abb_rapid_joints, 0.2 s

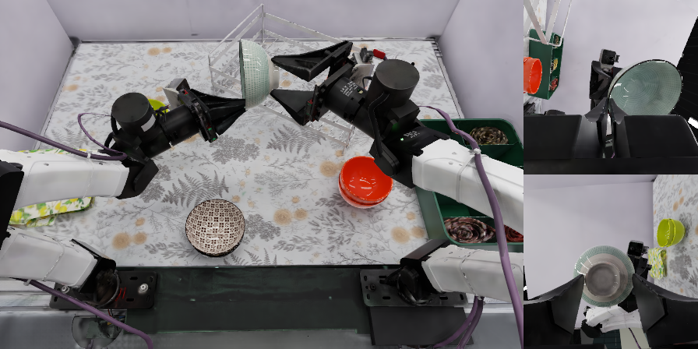R joints 30 67 36 31 -16 93, 294 -42 297, 70 71 -1, -4 3 -100, 67. L joints -29 81 26 58 28 -111, 274 25 250, 54 -84 6, 24 22 94, 3. Camera -136 -8 706, 50 0 -87, 0 -100 0
T_ROB_R: MoveAbsJ [29.5,66.8,35.7,30.9,-16.0,93.4], vmax, fine, tool0;
T_ROB_R: g_MoveTo 66.9;
T_ROB_L: MoveAbsJ [-29.4,80.7,26.2,58.1,28.2,-110.9], vmax, fine, tool0;
T_ROB_L: g_MoveTo 2.8;

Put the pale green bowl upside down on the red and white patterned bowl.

T_ROB_R: MoveAbsJ [29.5,66.9,36.4,31.4,-16.5,93.4], vmax, fine, tool0;
T_ROB_R: g_MoveTo 58.2;
T_ROB_L: MoveAbsJ [-29.6,80.5,26.2,57.8,28.3,-110.6], vmax, fine, tool0;
T_ROB_L: g_MoveTo 0.0;
